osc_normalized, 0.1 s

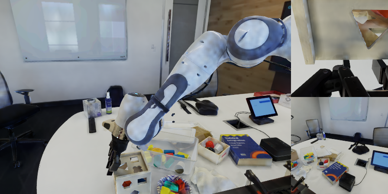R 436 579 125, 0 33 -94, -100 3 1, 36. Camera -152 610 667, 89 -28 -35, -29 -96 2

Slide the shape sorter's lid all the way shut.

[0.000, 0.000, 0.000, 0.000, 0.000, 0.000, 0.19]
